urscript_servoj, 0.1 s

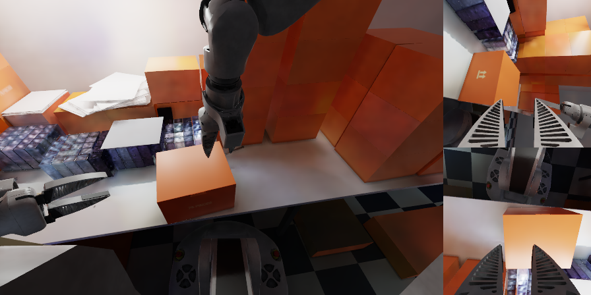R joints 55 -22 -118 -118 3 15 59, 260 34 302, 20 6 -98, -26 97 0, 59. L joints 154 53 -61 -103 -122 60 -35, 145 338 288, 62 -73 -31, 19 -24 95, 58. Base. Head 0 44. Camera -116 25 682, 71 0 -70, 0 -100 -1
servoj([0.9634, -0.3847, -2.0680, -2.0626, 0.0605, 0.2573, 1.0354]) # right
rq_move(130) # right
servoj([2.6926, 0.9291, -1.0656, -1.7923, -2.1244, 1.0558, -0.6083]) # left
rq_move(131) # left
set_base([0.000, 0.000, 0.0000])
set_head([0.0000, 0.7734])

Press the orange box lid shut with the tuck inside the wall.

halt
